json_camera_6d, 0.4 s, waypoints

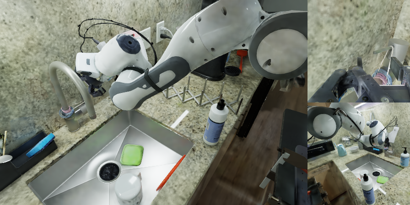R -285 -58 770, -64 30 71, 61 75 24, 50. Camera 795, 0 -76 -65
{"arm": {"position": [-0.285, -0.058, 0.770], "rotation": [0.460, -0.586, 0.668, 0.614, 0.753, 0.238], "gripper": 0.050}}

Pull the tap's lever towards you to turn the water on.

{"arm": {"position": [-0.296, -0.058, 0.789], "rotation": [0.477, -0.577, 0.663, 0.606, 0.762, 0.228], "gripper": 0.050}}
